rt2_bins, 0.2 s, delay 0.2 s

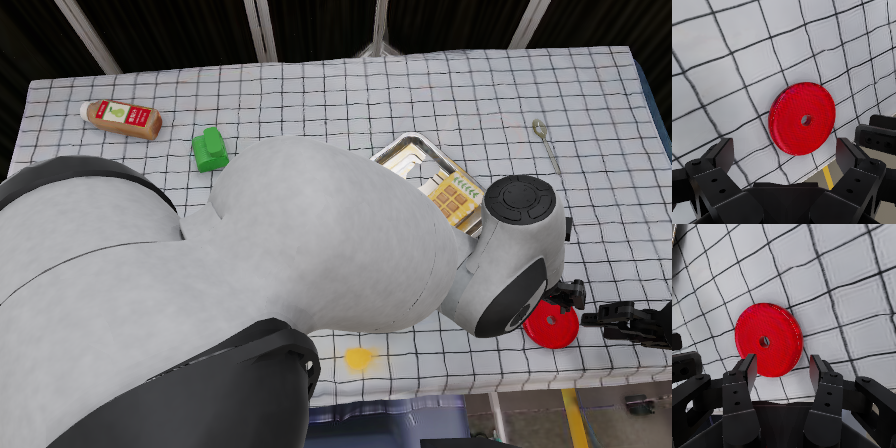R 255 -430 73, 16 40 -90, -33 -84 -43, 46. L 298 -320 78, -15 -39 -91, -32 -85 42, 85. Camera 158 4 779, 38 -1 -93, -3 -100 0

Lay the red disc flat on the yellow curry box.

0 129 131 120 128 128 128 116 127 125 120 128 129 129 117
